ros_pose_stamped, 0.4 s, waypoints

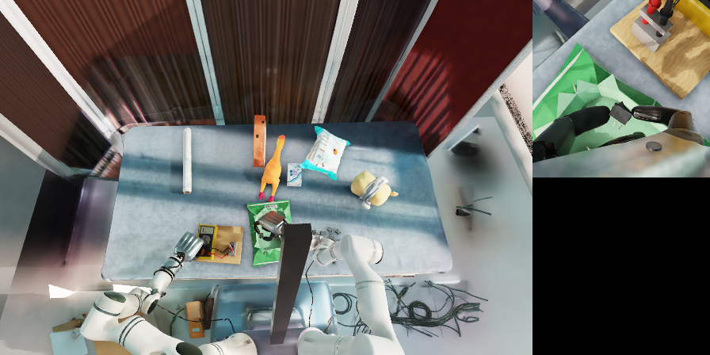R 422 35 64, -32 45 -83, 77 63 5, 21, tips 4 97 111, -8 118 141, -16 79 91, -33 80 78, -49 78 65. L 376 281 40, -2 -28 -96, 92 -39 9, 0, tips -14 100 106, 5 104 142, 11 79 90, 26 80 78, 42 87 67. Camera 51 23 1303, 45 -2 -89, -5 -100 -1
right_pose: {position: {x: 0.4216, y: 0.0347, z: 0.0643}, orientation: {x: -0.403, y: -0.868, z: -0.142, w: 0.251}}
right_gripper: {position: 0.0211}
right_thumb: {thumb_x: 0.0044, thumb_y: 0.0970, thumb_z: 0.1113}
right_index: {index_x: -0.0078, index_y: 0.1179, index_z: 0.1410}
right_middle: {middle_x: -0.0163, middle_y: 0.0793, middle_z: 0.0912}
right_ring: {ring_x: -0.0327, ring_y: 0.0800, ring_z: 0.0775}
right_little: {little_x: -0.0487, little_y: 0.0785, little_z: 0.0654}
left_pose: {position: {x: 0.3756, y: 0.2814, z: 0.0398}, orientation: {x: 0.829, y: 0.542, z: -0.086, w: 0.110}}
left_gripper: {position: 0.0000}
left_thumb: {thumb_x: -0.0135, thumb_y: 0.0998, thumb_z: 0.1062}
left_index: {index_x: 0.0050, index_y: 0.1044, index_z: 0.1422}
left_middle: {middle_x: 0.0113, middle_y: 0.0785, middle_z: 0.0902}
left_ring: {ring_x: 0.0262, ring_y: 0.0797, ring_z: 0.0784}
left_little: {little_x: 0.0416, little_y: 0.0873, little_z: 0.0668}

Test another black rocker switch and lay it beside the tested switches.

right_pose: {position: {x: 0.3801, y: 0.1573, z: 0.1377}, orientation: {x: -0.438, y: -0.780, z: -0.320, w: 0.312}}
right_gripper: {position: 0.0000}
left_pose: {position: {x: 0.3756, y: 0.2814, z: 0.0397}, orientation: {x: 0.829, y: 0.542, z: -0.086, w: 0.110}}
left_thumb: {thumb_x: -0.0134, thumb_y: 0.0997, thumb_z: 0.1071}
